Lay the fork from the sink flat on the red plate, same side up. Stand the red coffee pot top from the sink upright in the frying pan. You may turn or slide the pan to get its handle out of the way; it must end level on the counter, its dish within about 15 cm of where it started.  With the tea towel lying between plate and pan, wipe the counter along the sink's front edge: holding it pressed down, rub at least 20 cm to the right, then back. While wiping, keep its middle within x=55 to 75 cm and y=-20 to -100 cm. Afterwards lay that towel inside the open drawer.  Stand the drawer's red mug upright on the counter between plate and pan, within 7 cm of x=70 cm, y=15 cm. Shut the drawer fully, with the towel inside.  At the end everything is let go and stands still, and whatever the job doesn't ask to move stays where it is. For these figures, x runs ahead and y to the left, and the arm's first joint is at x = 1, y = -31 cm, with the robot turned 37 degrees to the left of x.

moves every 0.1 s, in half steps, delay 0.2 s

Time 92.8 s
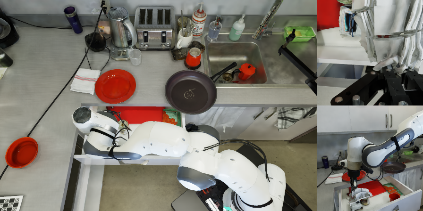C563 R411766339485598512498512401014e530676289

R494606502
R494592502
R495578504
R493562505
R492554506
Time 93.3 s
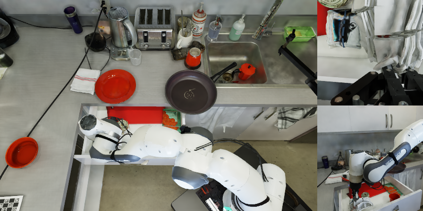C563 R411786338485598511499511401014e527684291

R489550505
R490550507
R490554507502502506490
R491558508502502506490
R493544509
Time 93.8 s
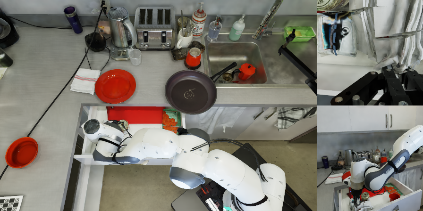C563 R411796338485598511499511401014e525689291

R496536510
R498536510
R500530511
R500528511
R500526511
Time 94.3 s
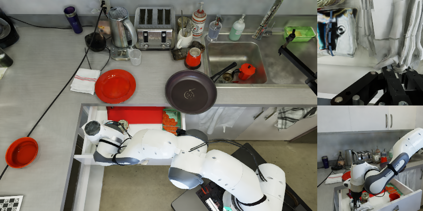C563 R410798338484598511499511401014e524691292

R500526511
R500526511
R502526510503502501530
R502526510503502501530
R503526512503502501530
R500522511502504504521
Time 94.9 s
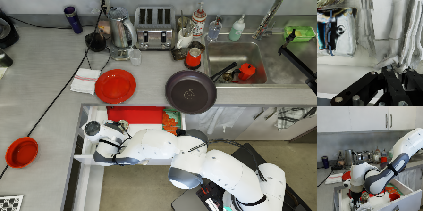C563 R410798338484598511500511401023e524692292

R497512508502504504512
R495502504
R496494502
R497492499
R499492498
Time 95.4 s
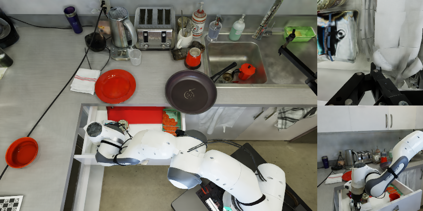C563 R410802339484598512498512401044e524694292

R499496498
R501496497
R501498497
R503498497
R503498497
